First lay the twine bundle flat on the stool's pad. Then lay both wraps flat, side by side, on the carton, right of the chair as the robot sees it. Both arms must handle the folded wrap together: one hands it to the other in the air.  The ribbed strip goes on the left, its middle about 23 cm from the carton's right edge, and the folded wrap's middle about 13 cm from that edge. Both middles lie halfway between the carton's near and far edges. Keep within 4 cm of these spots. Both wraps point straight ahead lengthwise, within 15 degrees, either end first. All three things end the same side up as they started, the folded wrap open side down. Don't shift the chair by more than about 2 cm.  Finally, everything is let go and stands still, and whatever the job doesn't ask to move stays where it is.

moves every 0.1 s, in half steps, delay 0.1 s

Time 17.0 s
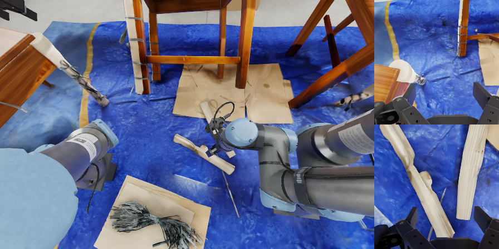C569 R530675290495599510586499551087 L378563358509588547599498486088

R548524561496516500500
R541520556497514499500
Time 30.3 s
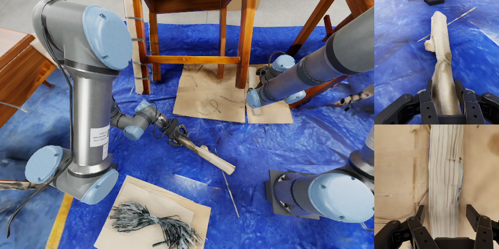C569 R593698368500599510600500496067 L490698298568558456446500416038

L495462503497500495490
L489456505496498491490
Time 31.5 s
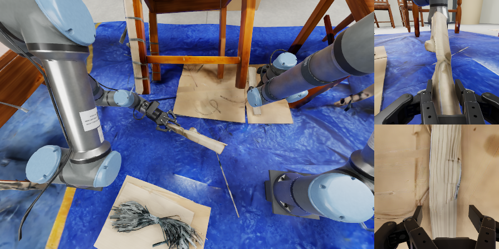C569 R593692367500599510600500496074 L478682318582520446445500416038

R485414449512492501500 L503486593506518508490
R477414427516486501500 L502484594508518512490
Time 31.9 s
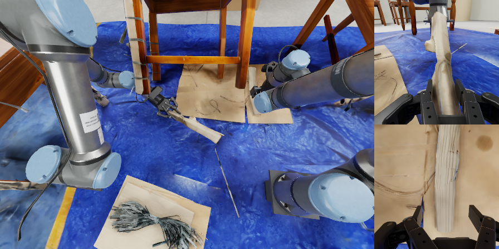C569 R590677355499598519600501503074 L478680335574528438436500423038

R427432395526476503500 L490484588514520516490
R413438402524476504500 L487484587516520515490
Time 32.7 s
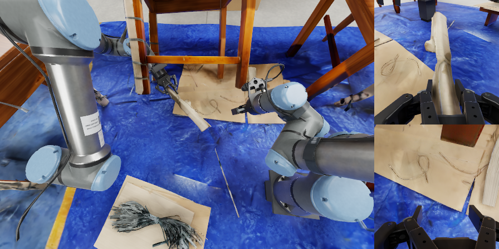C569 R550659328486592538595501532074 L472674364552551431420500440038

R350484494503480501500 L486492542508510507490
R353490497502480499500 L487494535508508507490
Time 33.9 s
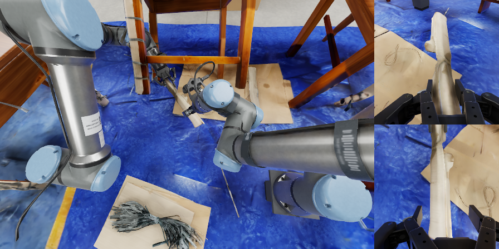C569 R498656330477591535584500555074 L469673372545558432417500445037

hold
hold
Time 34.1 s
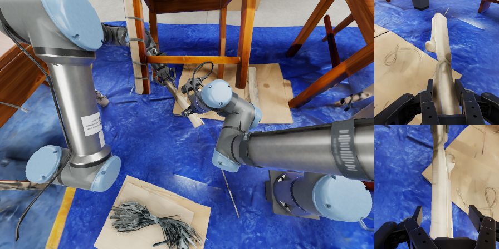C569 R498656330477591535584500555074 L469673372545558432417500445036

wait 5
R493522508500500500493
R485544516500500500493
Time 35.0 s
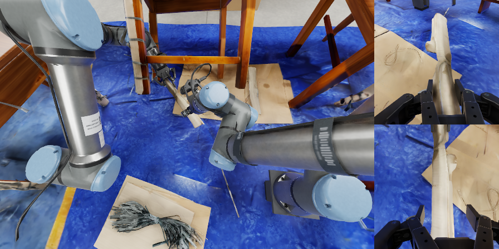C569 R495662332477591535584500555067 L469673372545558432417500445036

R482566524
R486556522
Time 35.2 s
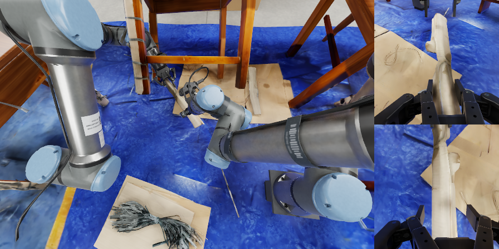C569 R493669335477591535584500554068 L469673372545558432417500445036

R490540516
R492532512
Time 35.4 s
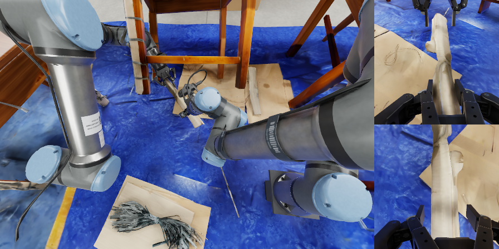C569 R493673336477591535584500554068 L469673372545558432417500445036

R496516506
R499508503
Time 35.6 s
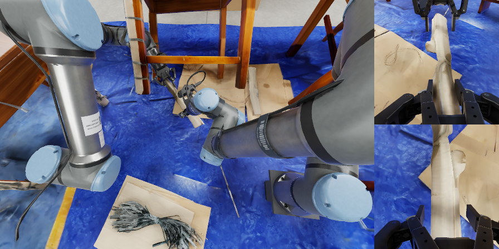C569 R492675337477591535584500554068 L469673372545558432417500445036

R500500500500500500460
R500500500500500500460
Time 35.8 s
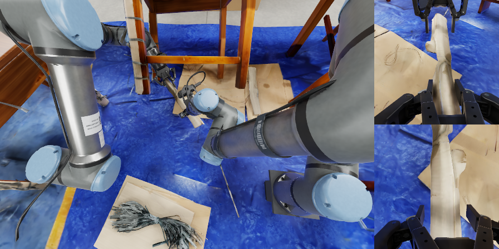C569 R492675337477591535584500554067 L469673372545558432417500445036

R500500500500500500460
R500500500500500500460
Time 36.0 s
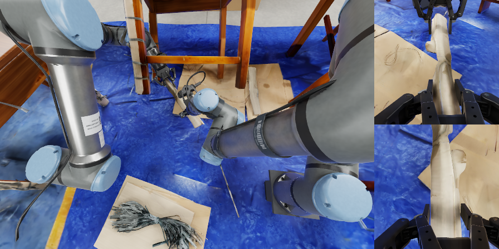C569 R492675337477591535584500554045 L469673372545558432417500445036

R500500500500500500460
R500500500500500500460
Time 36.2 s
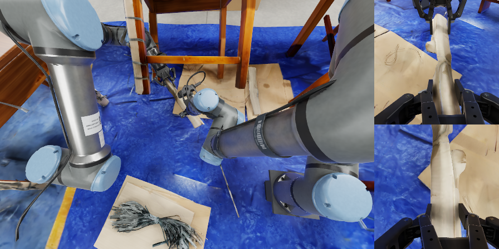C569 R492675337477591535584500554044 L469673372545558432417500445036

R500500500500500500460 L500500500500500500540
L500500500500500500540
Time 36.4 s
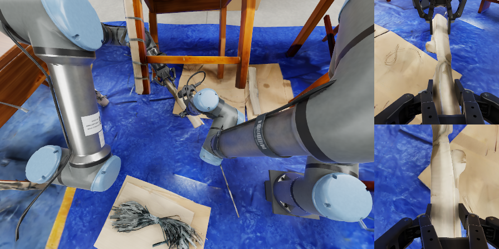C569 R492675337477591535584500554044 L469673372545558432417500445036

L500498500500500500540
L500498500500500500540
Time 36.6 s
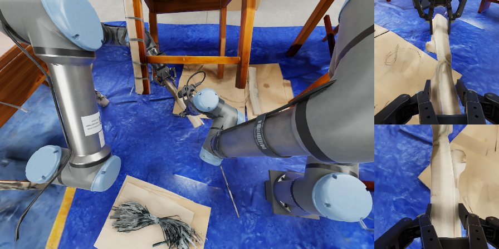C569 R492675337477591535584500554044 L469673372545558432417500445055

R510500484 L492484510500500500532
R519502469 L486470522500500500519
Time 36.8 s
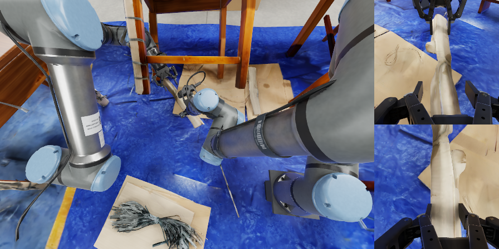C569 R492675337477591535584500554044 L469672372545558432417499445080

R540502448 L476448538500500500507
R550500442500502500490 L470440545
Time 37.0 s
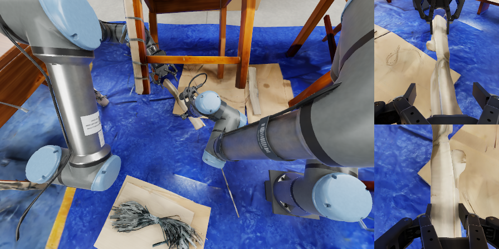C569 R495675333477591535584500554044 L467668375545558432417499445087

R582490444499508498490 L469438547
R603482455497514499490 L471444542
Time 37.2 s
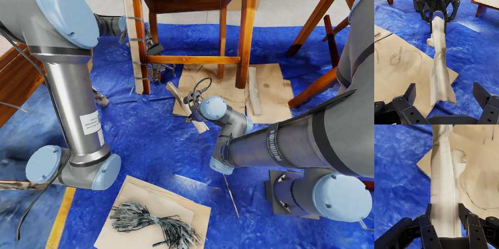C569 R501675327478591535585500553044 L464662379545558432417499445087

R631472473497518497490 L478456534
R642470483495522498490 L482464528
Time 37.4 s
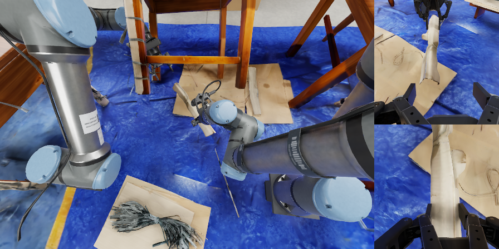C569 R512673324481591535588500548044 L462658382545558432417499445087

R651468498497524497490 L491480515
R651470503495524498490 L496492506
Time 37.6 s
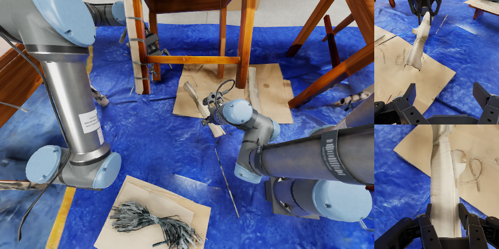C569 R526670323484592535591500541044 L461655384545558432417499445087

R650474515497524499490
R648478520497524499490
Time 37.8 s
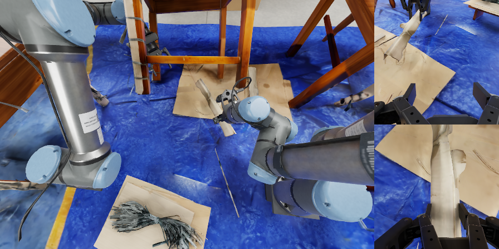C569 R540667324487593535594500535044 L461655384545558432417499445087

R648488531497524499490
R647492538497524499490
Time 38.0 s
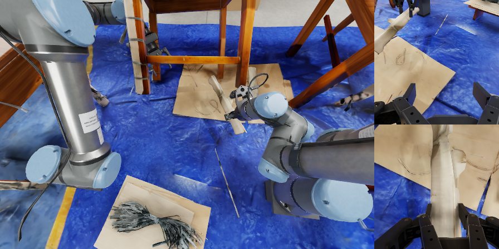C569 R553666327490593536596500527044 L461655384545558432417499445087

R644504550500524500490
R641510558503524501490
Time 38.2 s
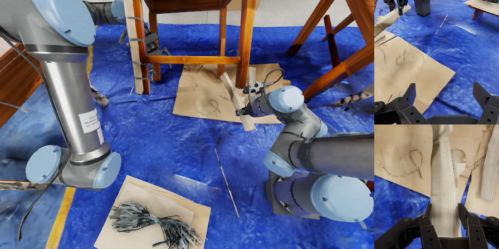C569 R566665331493593536598500520044 L461655384545558432417499445087

R635522568503524501490
R631526574503522501490
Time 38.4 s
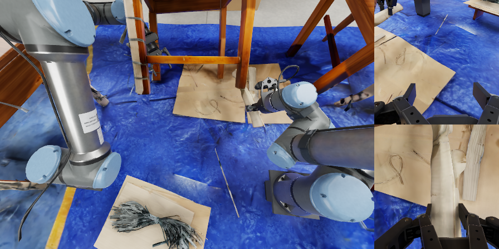C569 R579667337495593537599500512044 L461655384545558432417499445087

R625536579504522500490
R624542582504522500490
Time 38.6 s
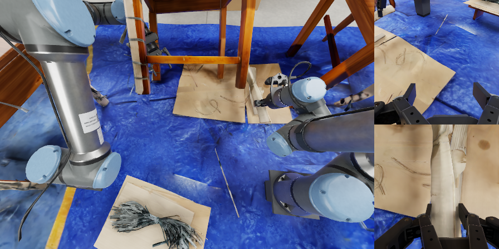C569 R590670344498592539600500506044 L461655384545558432417499445087

R611548579504520500490
R603552576504518500490
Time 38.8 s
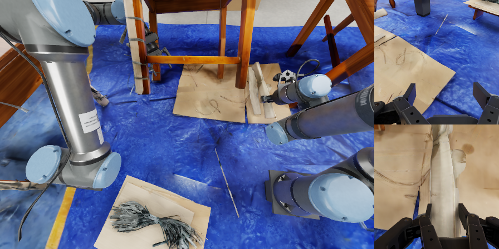C569 R601674351501592540600500499044 L461655384545558432417499445087

R587558564504514498490
R575562558504514498490
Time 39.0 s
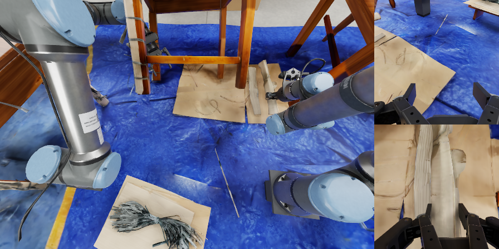C569 R609679358503591541600500494044 L461655384545558432417499445087

R551566538502508499490
R534568526500506500490
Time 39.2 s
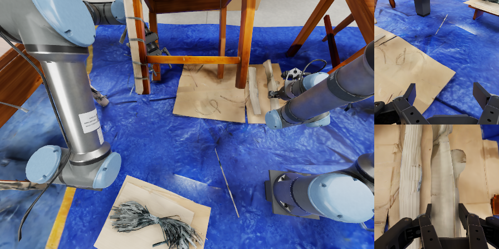C569 R615685362505591542599499490044 L461655384545558432417499445087

R514564511
R507556506
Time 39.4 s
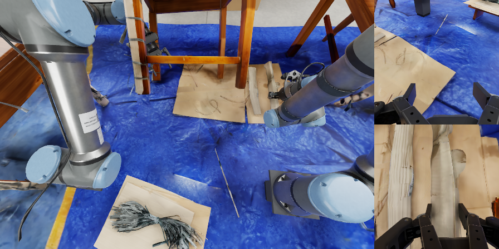C569 R616691363505591541599499489044 L461655384545558432417499445087

R500540500
R500530500
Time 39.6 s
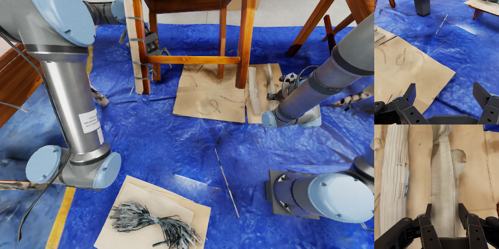C569 R617695363505591541599499489044 L461655384545558432417499445087

R500514500
R500506500
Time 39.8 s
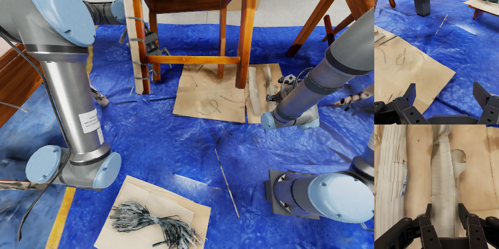C569 R617697363505591541599499489044 L461655384545558432417499445087

hold
hold
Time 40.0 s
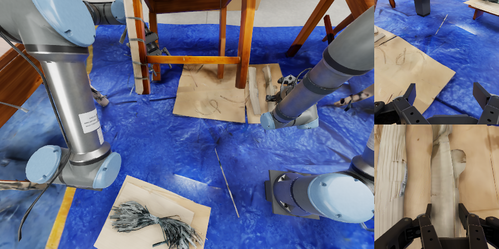C569 R617697363505591541599499489044 L461655384545558432417499445087

R500500500500500500522
R500498500500500500522
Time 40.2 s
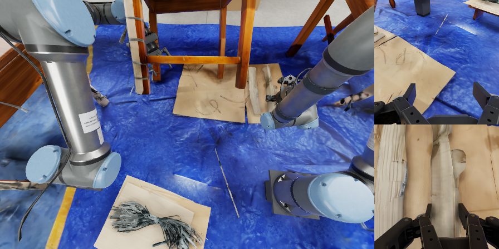C569 R617697363505591541599499489044 L461655384545558432417499445087

R500498500500500500522
R500496500500500500515
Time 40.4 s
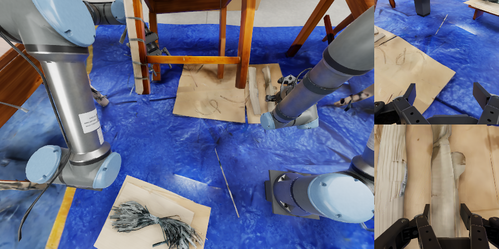C569 R617697364505591541599499489062 L461655384545558432417499445087

R500482496
R499464494
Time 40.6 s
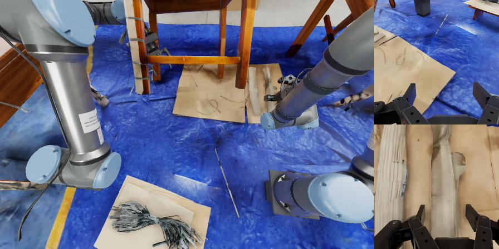C569 R617696363505591541599499489066 L461655384545558432417499445087

R499436487
R498420486
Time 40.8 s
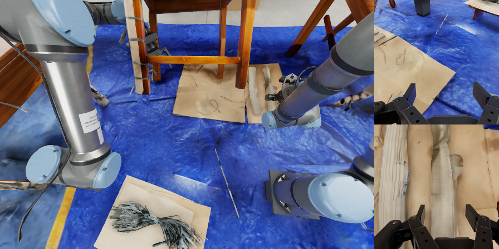C569 R617691362505591541599499489066 L461655384545558432417499445087

R496404482
R497400484
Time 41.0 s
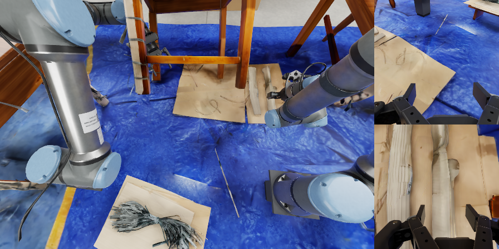C569 R616683361505591541599499489066 L461655384545558432417499445087

R497406484
R498414486
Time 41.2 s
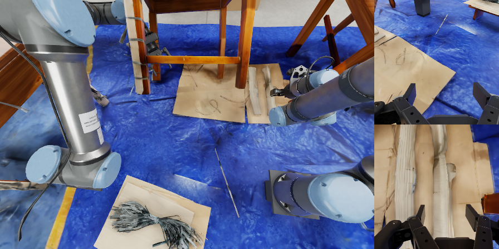C569 R616674359505591541599499489066 L461655384545558432417499445087

R497434488
R498444490
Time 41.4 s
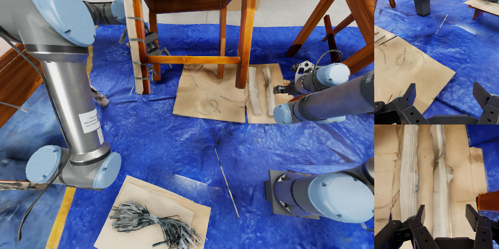C569 R616667358505591541599499489066 L461655384545558432417499445087

R499470494
R500486496
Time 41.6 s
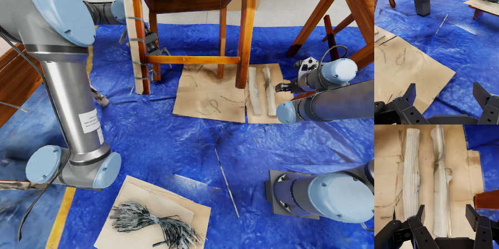C569 R616663357505591542599499489066 L461655384545558432417499445087

hold
hold
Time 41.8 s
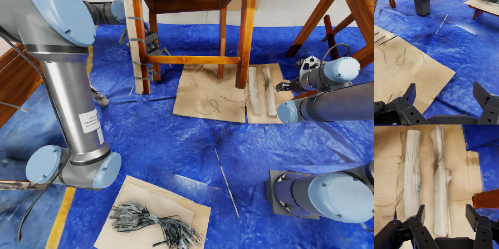C569 R616663357505591541599499489066 L461655384545558432417499445087

hold
hold
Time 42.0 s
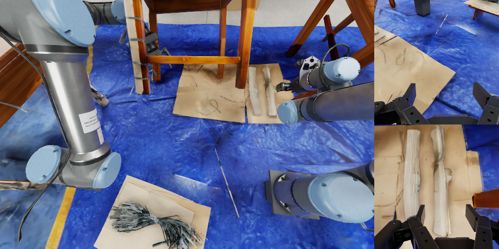C569 R616663357505591541599499489066 L461655384545558432417499445087

hold
hold
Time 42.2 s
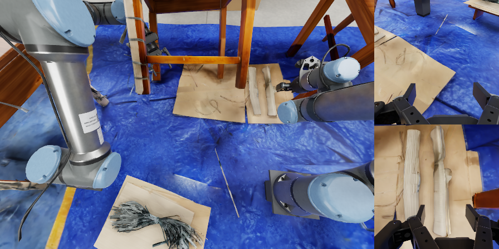C569 R616663357505591541599499489066 L461655384545558432417499445087

hold
hold
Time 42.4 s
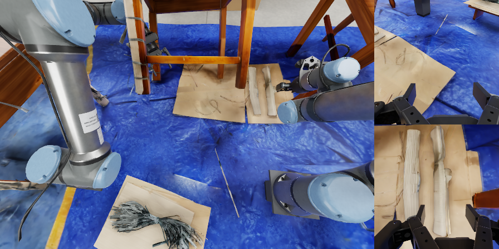C569 R616663357505591541599499489066 L461655384545558432417499445087

hold
hold
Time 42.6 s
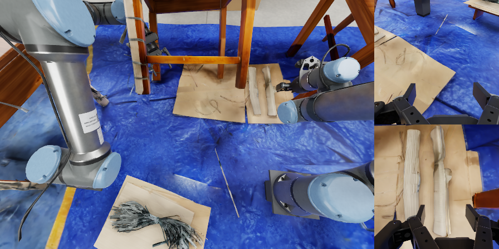C569 R616663357505591541599499489066 L461655384545558432417499445087

hold
hold
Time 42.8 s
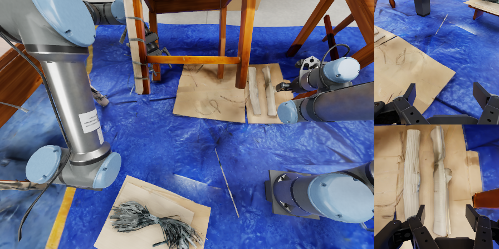C569 R616663357505591541599499489066 L461655384545558432417499445087

done
